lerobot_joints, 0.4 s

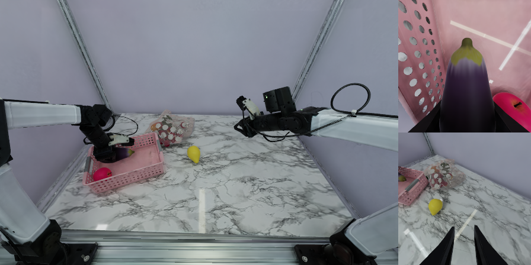R joints 28 89 65 -14 -9 -6, 391 -167 202, 63 50 -60, 62 -78 0, 30. L joints -3 103 70 -49 1 66, 352 379 59, 15 -2 -99, -93 -35 -13, 63. Camera -90 2 574, 76 -1 -65, 0 -100 2
{"right_j1.pos": 27.6, "right_j2.pos": 88.7, "right_j3.pos": 65.5, "right_j4.pos": -14.1, "right_j5.pos": -9.4, "right_j6.pos": -6.4, "right_grip.pos": 32, "left_j1.pos": -3.1, "left_j2.pos": 102.9, "left_j3.pos": 70.1, "left_j4.pos": -49.2, "left_j5.pos": 0.7, "left_j6.pos": 66.4, "left_grip.pos": 67}

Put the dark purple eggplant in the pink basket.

{"right_j1.pos": 27.6, "right_j2.pos": 88.7, "right_j3.pos": 65.5, "right_j4.pos": -14.1, "right_j5.pos": -9.4, "right_j6.pos": -6.4, "right_grip.pos": 32, "left_j1.pos": -2.5, "left_j2.pos": 104.0, "left_j3.pos": 67.7, "left_j4.pos": -47.3, "left_j5.pos": 0.3, "left_j6.pos": 66.5, "left_grip.pos": 78}
